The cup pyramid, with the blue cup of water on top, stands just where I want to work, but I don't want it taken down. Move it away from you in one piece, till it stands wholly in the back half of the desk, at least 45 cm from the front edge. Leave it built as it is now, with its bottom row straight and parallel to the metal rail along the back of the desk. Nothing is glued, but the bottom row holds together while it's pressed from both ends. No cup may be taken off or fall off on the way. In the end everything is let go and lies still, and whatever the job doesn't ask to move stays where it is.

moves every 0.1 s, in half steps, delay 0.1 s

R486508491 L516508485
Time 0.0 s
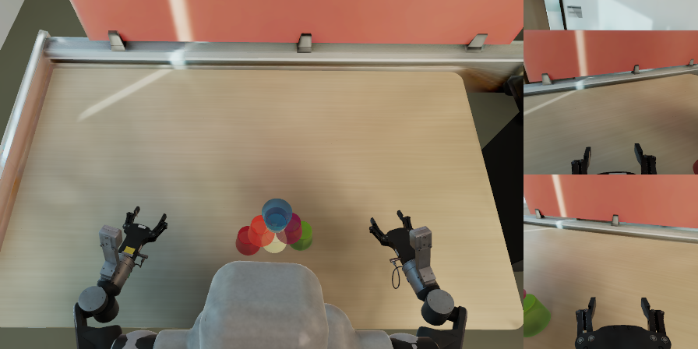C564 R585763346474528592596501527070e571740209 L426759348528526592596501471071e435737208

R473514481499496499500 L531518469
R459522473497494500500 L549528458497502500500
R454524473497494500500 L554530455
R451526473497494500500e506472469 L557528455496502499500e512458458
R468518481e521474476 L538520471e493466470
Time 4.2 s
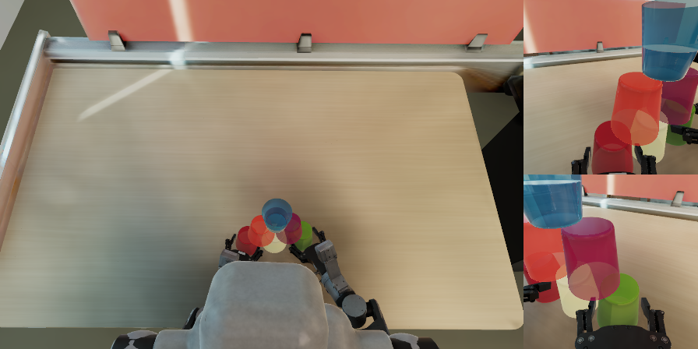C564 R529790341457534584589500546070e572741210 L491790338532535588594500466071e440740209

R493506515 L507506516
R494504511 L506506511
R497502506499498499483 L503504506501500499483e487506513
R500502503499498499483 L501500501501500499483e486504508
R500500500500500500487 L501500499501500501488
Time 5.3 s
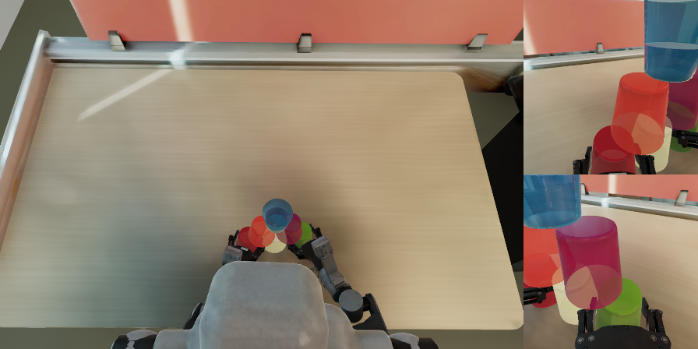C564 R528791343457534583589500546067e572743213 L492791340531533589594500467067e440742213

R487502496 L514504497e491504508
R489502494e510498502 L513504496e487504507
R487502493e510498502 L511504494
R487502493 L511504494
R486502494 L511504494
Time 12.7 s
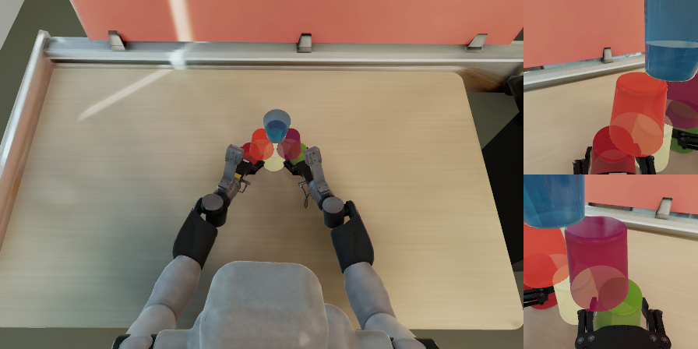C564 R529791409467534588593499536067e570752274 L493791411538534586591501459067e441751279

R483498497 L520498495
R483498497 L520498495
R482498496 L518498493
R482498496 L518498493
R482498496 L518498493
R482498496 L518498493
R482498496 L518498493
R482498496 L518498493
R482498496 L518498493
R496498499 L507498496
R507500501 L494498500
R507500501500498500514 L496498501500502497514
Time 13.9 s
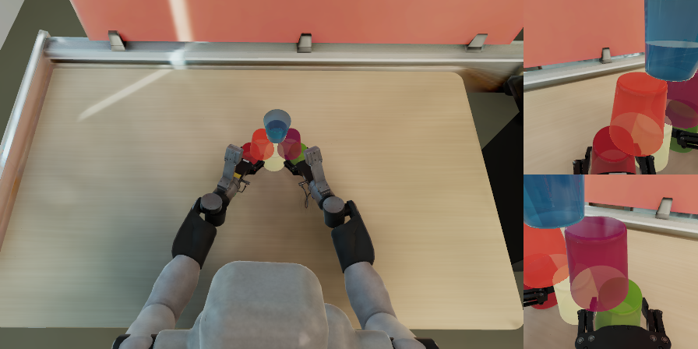C564 R529791409465534587593500537067e570752274 L493791410540534585590500457067e441750280

R504498501 L496498501500500500505
hold
hold
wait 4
R503498494 L497498494
R504496487 L494496489
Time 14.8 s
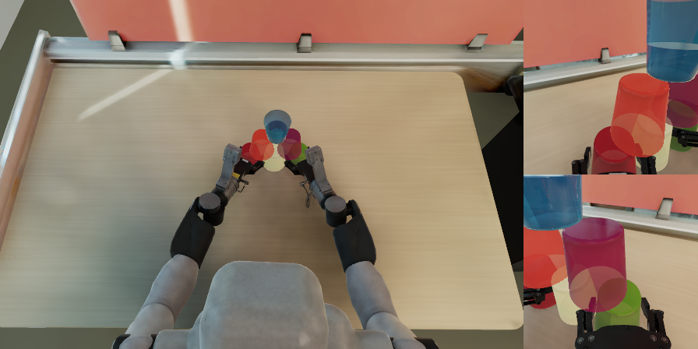C564 R529790410465534587593500537070e571752273 L493790410541534585590500457070e439750278

R512492472 L489492474
R516490462 L483488463
R519482456499486501500 L481480457499512499500
R519476454499472501500 L481474455499526499500
R527466468501470499494 L479462467500530500494
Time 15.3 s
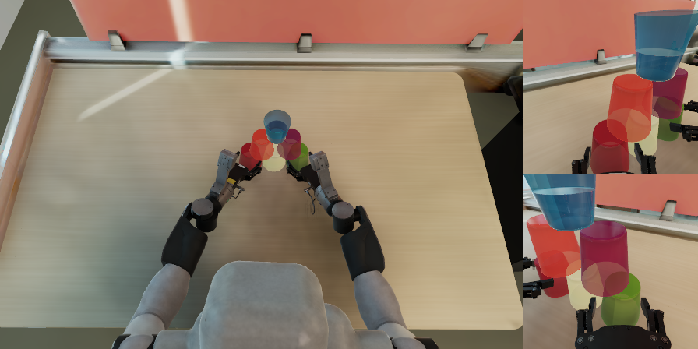C564 R532785401456534583589501547070e578752269 L490786402549534580586499448070e432750274

R521462476501468499494 L485458476500530500494
R513460490500468500481 L496456490501530499481
R510456504501468499484 L499456499503528500484
R497466514501468499490 L508466509501528501490
R491474520501468499500 L518476513500530500500
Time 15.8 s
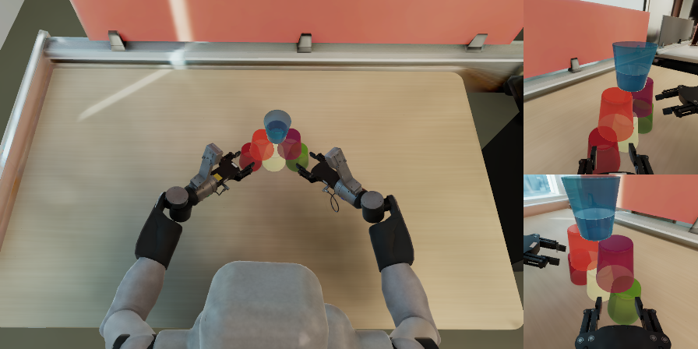C564 R533777397434534566571501571050e589747274 L490776398569534564569499427050e422745278

R488486520500476500500 L518488516500524500500
R493492518500482500500 L511496514500518500500
R490498510500486500500 L511502509500514500500
R493496507501492501500 L508500506500506500500
R494498503 L507500501
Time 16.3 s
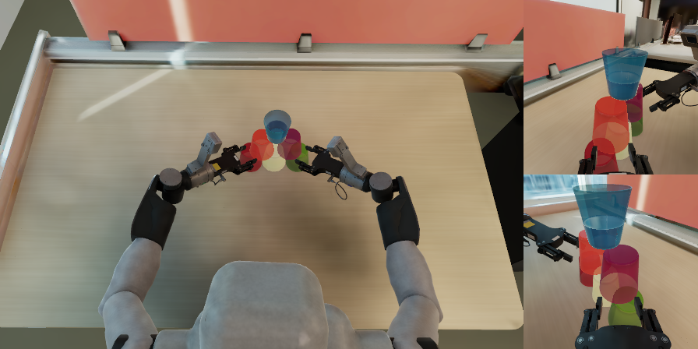C564 R531775400424534555559500581050e590742284 L492774401577534554557499418050e422741286

R496500501 L507500499
R494498500 L507500499
R496498499 L506500497
R496498499
hold
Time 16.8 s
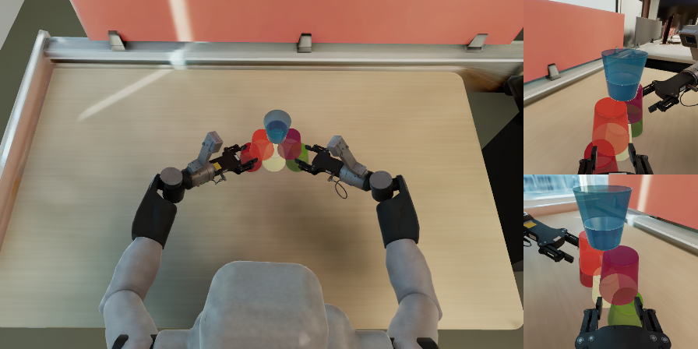C564 R531775400424534555559501581050e589742285 L493774401577534553557499418050e422741287

hold
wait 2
R494504506 L507504504
R487506513501502499500 L513506510500498500500
R487508515 L514506514
R490506513 L513504513501498501500
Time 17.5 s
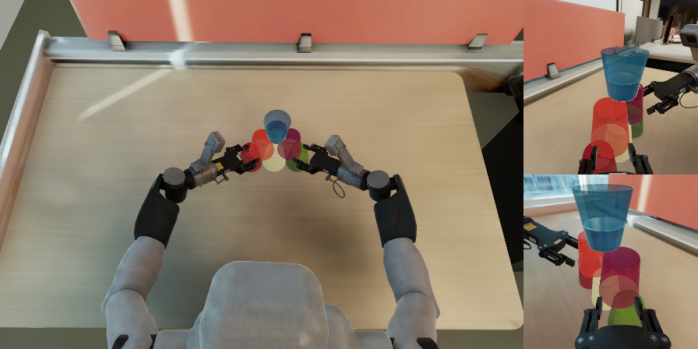C564 R529776402424534555559500581050e588742286 L495776402577534554558499418050e423741288

R490504510 L507502510
R486502506 L506500506
R486502503 L503500503
R489502500 L503498503
R494500500
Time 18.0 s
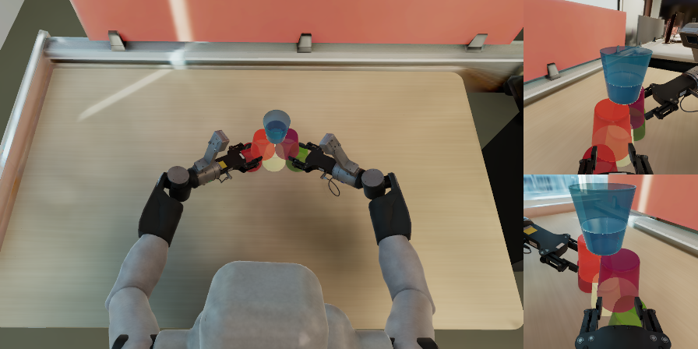C564 R526777403424534556559500580050e586742287 L496776403576534555558500419050e425742289

R496500499
R500502494 L497500497
R506502492 L492500494
R523502480 L476498481
R538500474 L462494473
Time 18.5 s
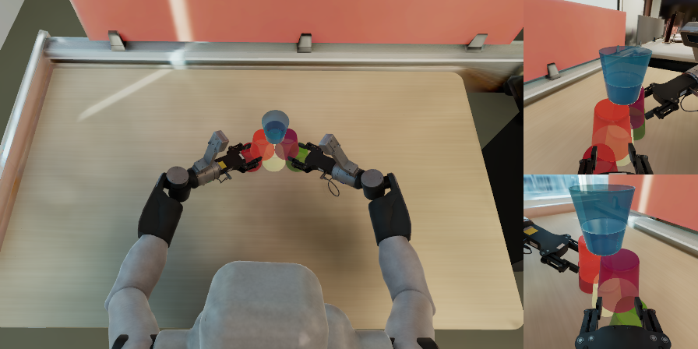C564 R526776402424533555559500581050e588742285 L495776402577534554558500418050e423742287

R553496468499502499510 L448492470499498501510
R553494468499502499510 L448490470500498500510
R544496474499500499507 L456490476500500500507
R536496479499500499512 L463492480500500500512
R530494482499502499511 L470488484500498500511
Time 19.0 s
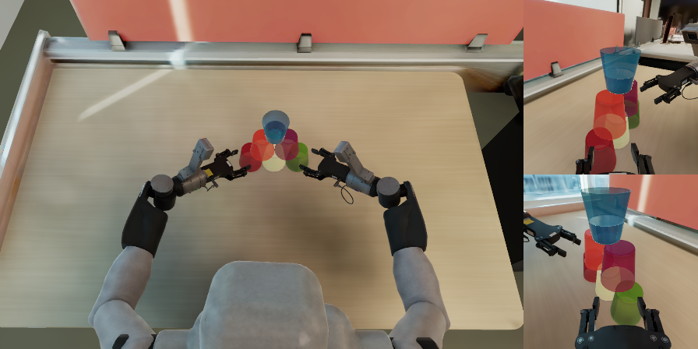C564 R536774395424534555559500581063e594742279 L485773395577534554558499418063e416741280

R527494485499502499508 L473490487500498500508
R523496489 L479492490
R520496492 L480494491
R516498493 L486496494
R514498494 L486496497
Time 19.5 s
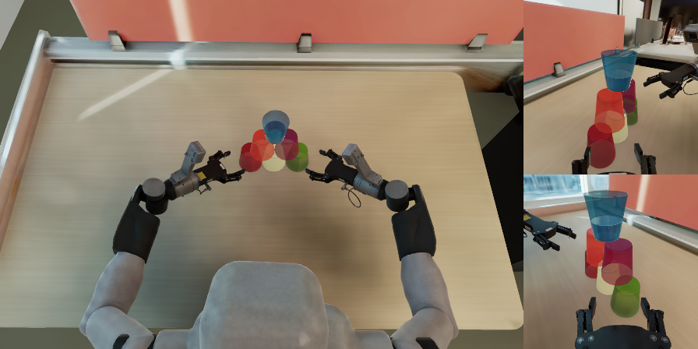C564 R540772392424534555559500581070e597741276 L482772392577534555558499419070e413741277

R514498492 L486494494
R517496492 L483492494
R516498493 L486494494
R511500497 L490496498
R507502499 L493498501
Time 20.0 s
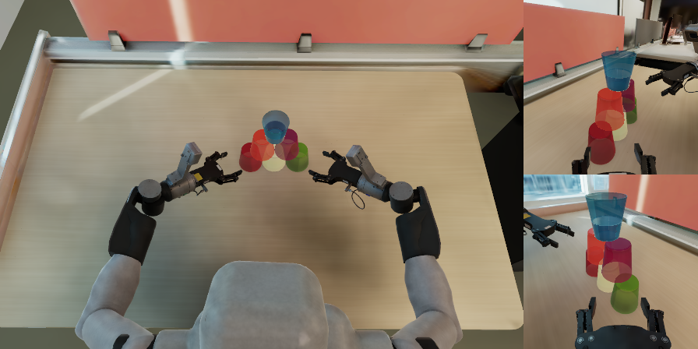C564 R542771391424534555559500581070e599741274 L480771391577534555558499419070e411740275

R506502500 L493498501
R506502500 L493498501
R503502500 L493498501
R503502500
hold
hold
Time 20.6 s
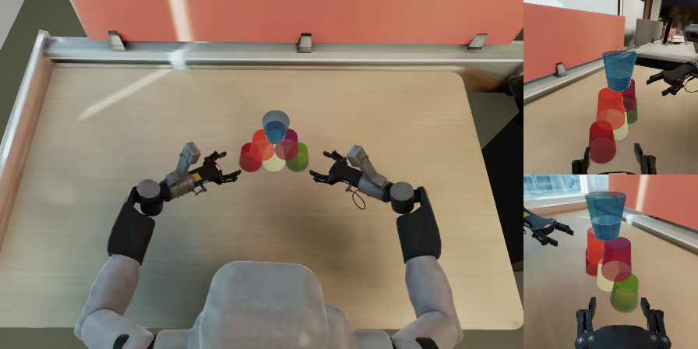C564 R542771391424535555559500581070e599741274 L479771391576534555559499419070e411740275

hold
hold
hold
hold
hold
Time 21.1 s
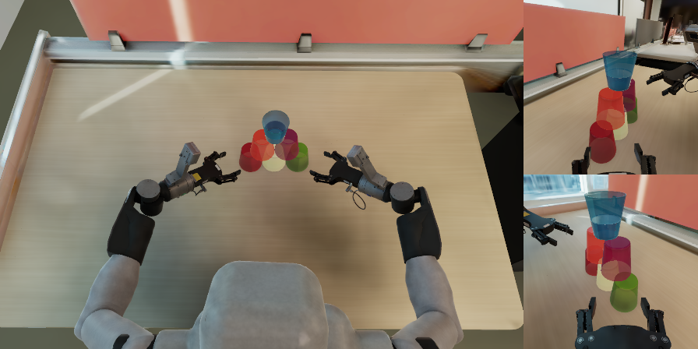C564 R543771391424535556559500581070e599741274 L479771391576534555559499419070e411740275

hold
hold
hold
hold
hold
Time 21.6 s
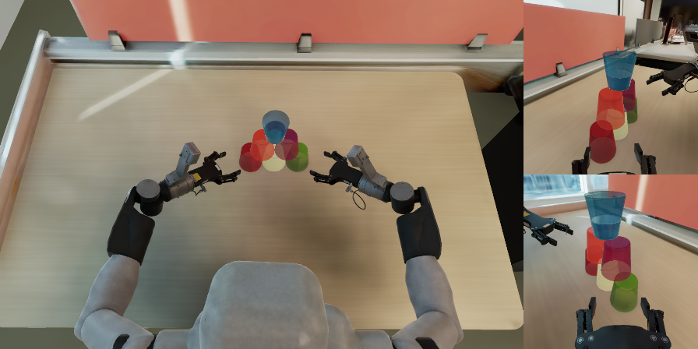C564 R543771391424535556559500581070e599741274 L479771391576534555559499419070e411740275

done
